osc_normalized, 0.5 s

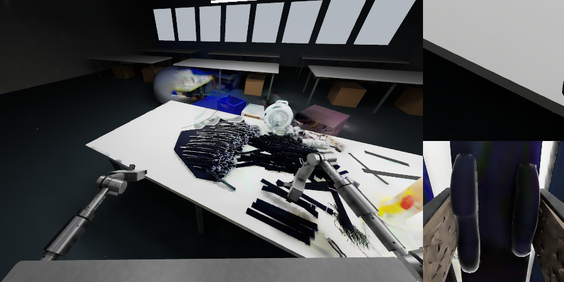R 520 -441 63, 0 1 -100, 80 -59 -1, 35. L 670 444 108, 75 -1 -67, -1 -100 0, 78. Base. Camera 79 -2 801, 79 -1 -61, -1 -100 0

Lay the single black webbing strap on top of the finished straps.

[-0.289, 0.233, 0.074, -0.001, -0.008, 0.097, 0.48, 0.000, 0.000, 0.000, 0.000, 0.000, 0.000, -1.00, 0.000, 0.000, 0.002]
